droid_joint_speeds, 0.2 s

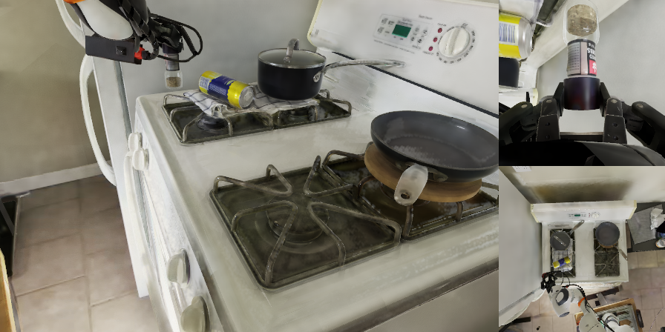R joints 27 10 6 -117 -110 172 112, 569 420 149, 75 34 -56, -42 91 -1, 41. Camera 231 -373 338, 50 68 -53, 82 -58 3

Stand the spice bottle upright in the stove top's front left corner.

[0.00, 0.08, 0.02, 0.01, -0.20, -0.05, 0.21, 0.99]
